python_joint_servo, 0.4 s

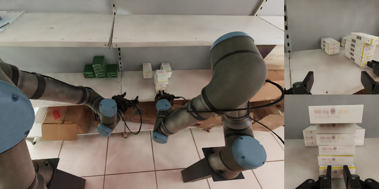R joints -20 -122 -127 -142 -25 208, 495 -225 23, 98 0 -19, 0 -100 0, 25. L joints -132 -113 -121 -138 -104 172, 422 1 91, 87 -47 -18, -46 -89 9, 87. Camera -111 -4 748, 63 -8 -77, -7 -100 4
right.servo_j([-0.356, -2.121, -2.223, -2.474, -0.428, 3.633])
right.gripper.move(0.025)
left.servo_j([-2.312, -1.973, -2.108, -2.409, -1.824, 2.998])
left.gripper.move(0.087)

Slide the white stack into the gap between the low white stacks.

right.servo_j([-0.423, -2.124, -2.188, -2.439, -0.487, 3.561])
left.gripper.move(0.088)
